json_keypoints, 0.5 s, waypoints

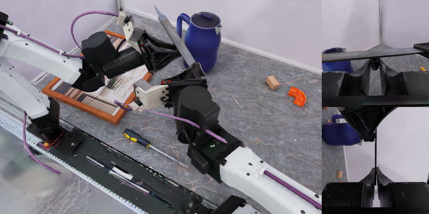R 225 -73 303, 83 56 1, -1 0 100, 4. L 282 5 288, 67 -68 30, -71 -71 -4, 19. Camera -205 -227 716, 54 31 -78, 50 -87 0
{"right": {"points": [126.0, -140.8, 302.1, 225.2, -73.0, 291.3, 225.0, -73.1, 315.1]}, "left": {"points": [201.9, 86.8, 252.1, 268.2, -8.9, 286.9, 295.5, 18.4, 288.5]}}

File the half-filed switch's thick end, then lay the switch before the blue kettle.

{"right": {"points": [127.1, -139.9, 301.4, 225.3, -71.0, 291.5, 225.2, -70.9, 311.5]}, "left": {"points": [174.2, 66.0, 252.2, 233.9, -32.2, 288.2, 250.2, -20.7, 287.1]}}
